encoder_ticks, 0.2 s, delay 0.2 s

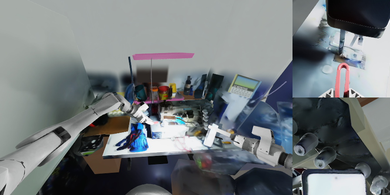R joints -102 -33 53 -121 74 -39 26, 429 -426 210, 87 34 -35, 12 -85 -51, 91. L joints 8 41 45 -106 -30 58 -42, 554 -20 140, 22 -65 -73, -93 -36 4, 14. Base. Camera 47 26 659, 87 0 -49, 0 -100 0
888,1677,2651,676,2892,1599,2340,91,2144,2518,2558,838,1710,2707,1567,14,0,0,2048

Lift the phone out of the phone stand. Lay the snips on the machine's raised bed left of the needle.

911,1606,2603,725,2948,1558,2505,70,2135,2416,2573,931,1742,2711,1656,0,0,0,2048
